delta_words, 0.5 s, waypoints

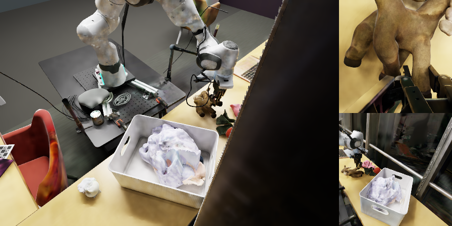R 258 755 760, 0 100 0, 70 0 72, 29. Camera 827, 0 74 67, 100 0 0

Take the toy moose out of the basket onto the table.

R left 1 up 4 tipaway 0 open 39
